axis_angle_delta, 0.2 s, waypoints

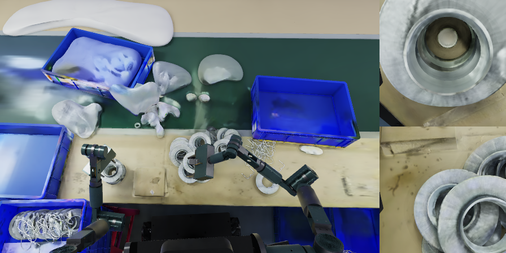R 395 -3 164, 7 57 -82, 99 -13 -1, 80. L 424 419 110, 1 1 -100, 81 -58 0, 80. Camera 77 13 1282, 43 -2 -90, -5 -100 0

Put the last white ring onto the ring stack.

right position: 0.0 0.0 0.0; rotation: 0.91 -0.33 -0.24 0.1
left position: 0.7 0.8 3.8; rotation: -0.75 -0.62 -0.21 0.7
